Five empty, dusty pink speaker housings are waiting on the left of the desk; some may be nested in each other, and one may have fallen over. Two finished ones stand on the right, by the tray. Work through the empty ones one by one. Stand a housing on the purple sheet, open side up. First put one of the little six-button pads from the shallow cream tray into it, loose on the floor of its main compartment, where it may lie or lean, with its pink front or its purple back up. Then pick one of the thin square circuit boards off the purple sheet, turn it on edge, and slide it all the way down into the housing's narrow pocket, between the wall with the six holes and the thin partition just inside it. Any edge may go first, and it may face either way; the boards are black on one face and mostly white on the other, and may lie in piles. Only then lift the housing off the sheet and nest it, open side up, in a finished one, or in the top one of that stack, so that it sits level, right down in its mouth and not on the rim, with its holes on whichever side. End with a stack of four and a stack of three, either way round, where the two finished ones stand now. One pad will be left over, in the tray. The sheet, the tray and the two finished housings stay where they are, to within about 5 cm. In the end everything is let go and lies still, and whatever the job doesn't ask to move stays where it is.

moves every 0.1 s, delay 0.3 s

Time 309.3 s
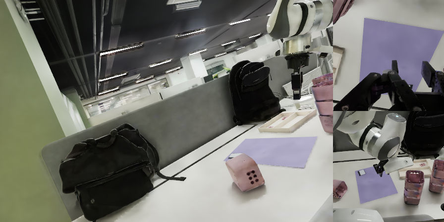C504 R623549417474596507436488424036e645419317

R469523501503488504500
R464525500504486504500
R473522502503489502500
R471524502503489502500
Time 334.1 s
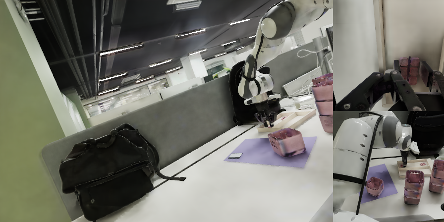C504 R631599499500600500537500407030e629473396

R499495492499500500472
R499487492499500500472
R497470484499501500490
R494454476499502500490
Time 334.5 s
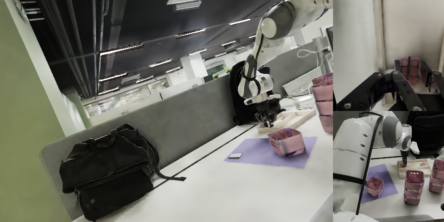C504 R631599499500600500537500407028e629473396

R489451461499504500490
R486455448499506499490
R484463437498507499490
R487473443498505498490
R488477442499505498490
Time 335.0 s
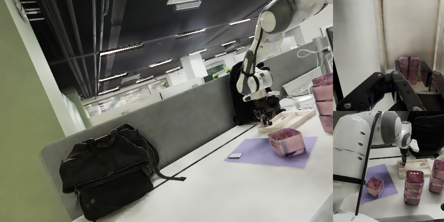C504 R629592497499600501534502406028e629467393

R490478442499506498490
R491477440499507498490
R494478447499506498490
R493476446500506498490
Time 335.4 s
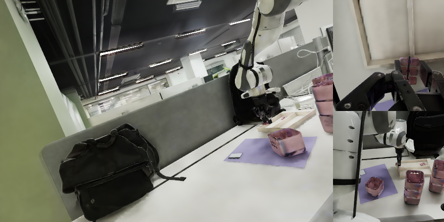C504 R624586485499600500527501404028e626455386

R493475445500506498490
R491475441500507498490
R493477448500505498490
R493476446500505498490
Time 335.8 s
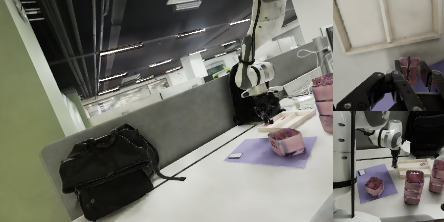C504 R620583474499600500521500402028e625447380

R493476445500506498490
R492475441500507498490
R495477448501505498490
R494477447501505498490
